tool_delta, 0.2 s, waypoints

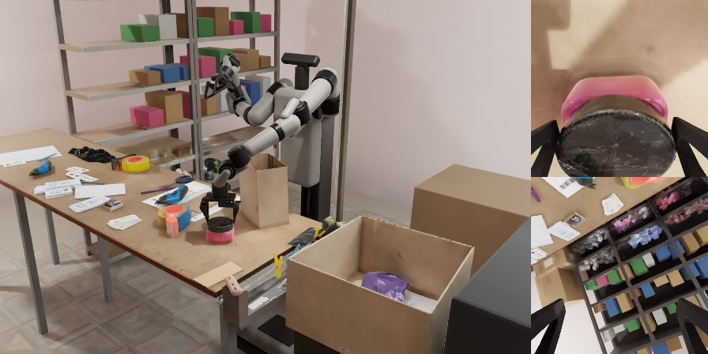R -222 380 2021, -50 63 -59, 47 -38 -80, 90. L -155 739 1586, 0 100 -1, 100 0 -7, 89. Camera 800, 0 34 94, 100 0 0

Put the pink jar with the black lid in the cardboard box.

L496500503499500499498
